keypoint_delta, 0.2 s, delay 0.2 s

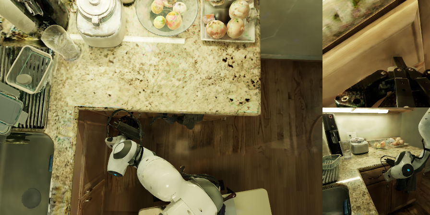R -150 1161 101, 11 58 81, 83 39 -39, 0. Camera 1044, 1 99 12, 100 -1 0

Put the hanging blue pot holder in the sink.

R490509495498498503524506490
